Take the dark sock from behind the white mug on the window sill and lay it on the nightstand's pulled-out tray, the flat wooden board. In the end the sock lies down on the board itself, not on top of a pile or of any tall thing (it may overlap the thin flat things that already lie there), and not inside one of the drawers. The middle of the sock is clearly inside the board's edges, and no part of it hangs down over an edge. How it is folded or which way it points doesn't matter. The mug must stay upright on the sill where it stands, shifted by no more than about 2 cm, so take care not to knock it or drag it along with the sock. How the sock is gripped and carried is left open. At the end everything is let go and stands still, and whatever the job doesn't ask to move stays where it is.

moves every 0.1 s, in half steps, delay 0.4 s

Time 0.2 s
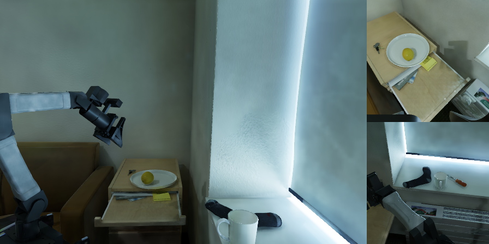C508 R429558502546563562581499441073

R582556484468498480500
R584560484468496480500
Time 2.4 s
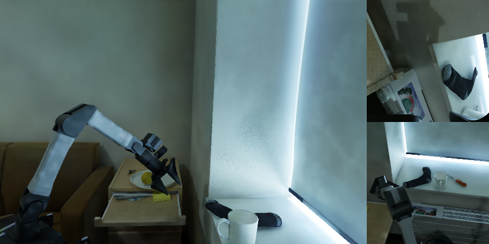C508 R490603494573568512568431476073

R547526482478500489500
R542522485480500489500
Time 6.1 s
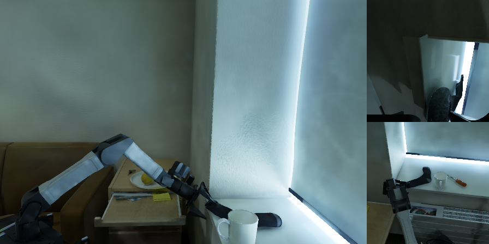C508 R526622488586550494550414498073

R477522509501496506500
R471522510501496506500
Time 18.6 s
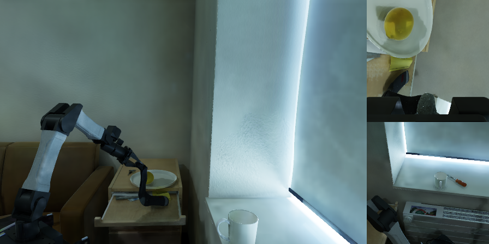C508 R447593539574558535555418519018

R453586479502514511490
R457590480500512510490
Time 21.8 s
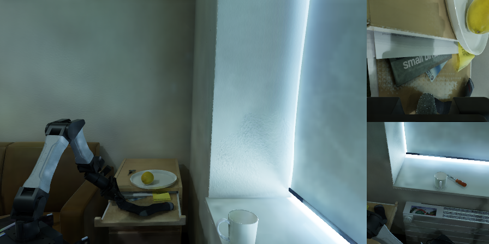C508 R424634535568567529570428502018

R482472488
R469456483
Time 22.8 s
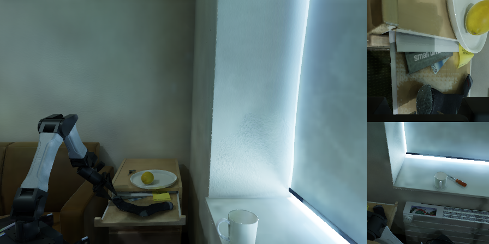C508 R416627532565570530572431504033

R492360488501504494500
R497400485499504496500
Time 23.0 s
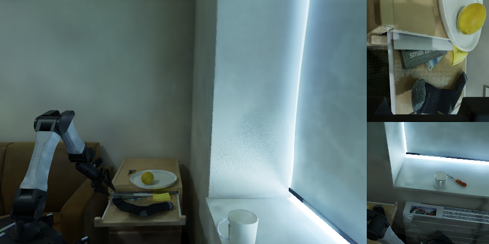C508 R415620531565570529572431504033

R502438482497504495500
R506464483497502495500
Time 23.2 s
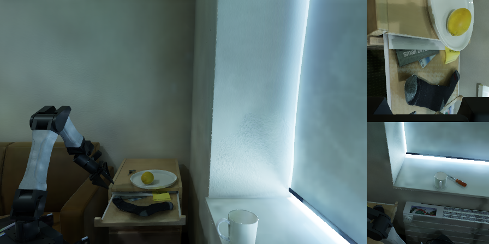C508 R413611531566569529572431504033

R505472487
R506470493
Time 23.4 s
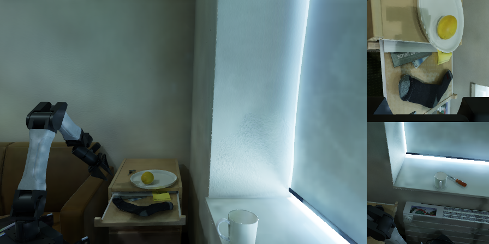C508 R412602532566569530572430503033

R505468495503502495500
R505470497505502495500
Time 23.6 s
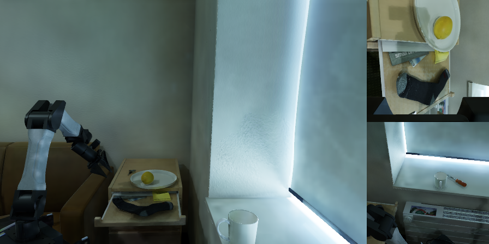C508 R412600531566569529572430503033

R504474501505500497500
R503482503
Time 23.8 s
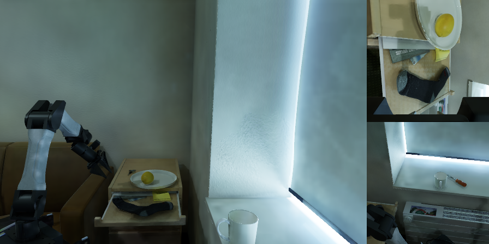C508 R412600530566570528572430504033

R501494504
hold
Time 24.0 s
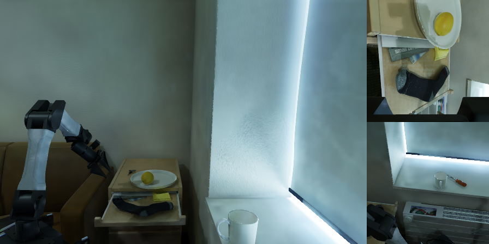C508 R412599530567569527571430504033

hold
hold
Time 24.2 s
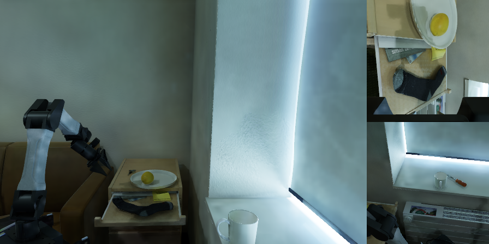C508 R412596529567568528570429503033

hold
hold
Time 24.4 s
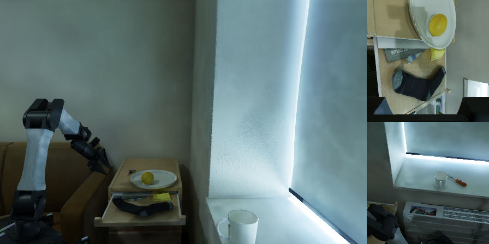C508 R412596529568568529570429502033

R500504500
R500504500
R500504500
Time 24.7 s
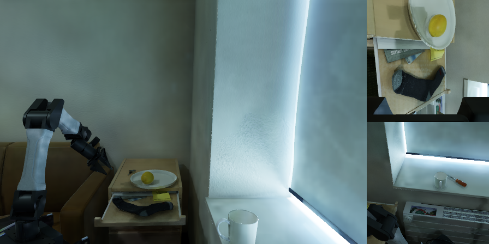C508 R412595530568568529570429502033

R500504500
R500504500
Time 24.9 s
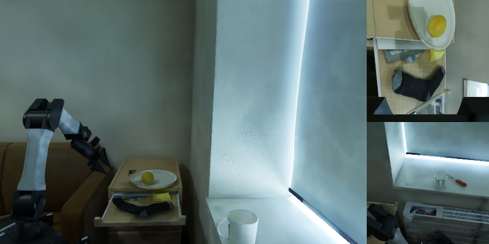C508 R412595530568568529570429502033

R500504500
R500504500
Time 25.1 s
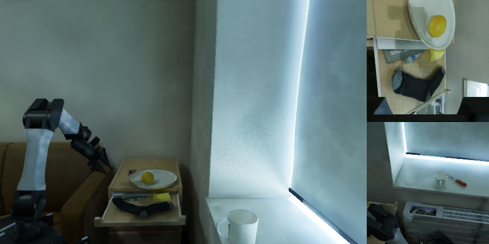C508 R413595530568568529570429502033

R500504500
R500504500
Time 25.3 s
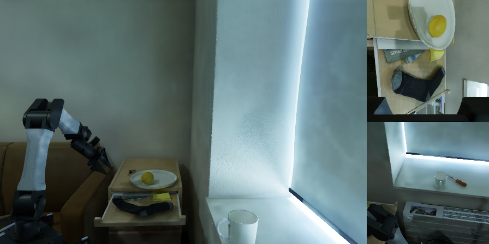C508 R413595530568568529570429502033

R500504500
R500504500
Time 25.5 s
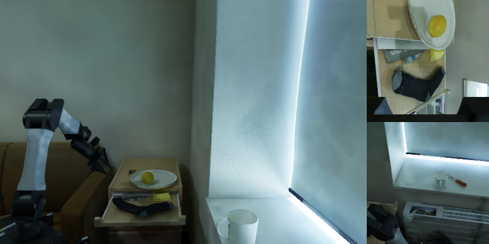C508 R413595530568568529570429502033

R500504500
R500504500
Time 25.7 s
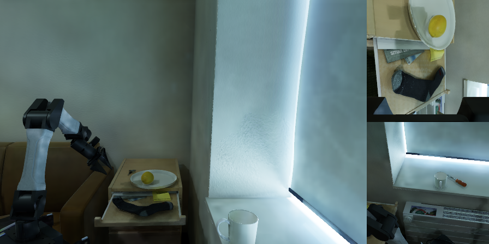C508 R413595530568568529570429502033

R500504500
hold
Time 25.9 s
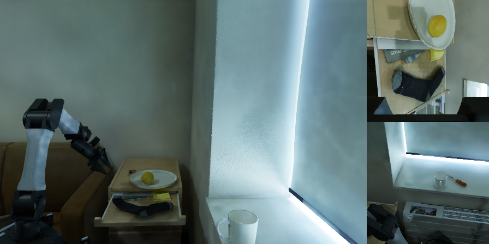C508 R413595530568568529570429502033

done
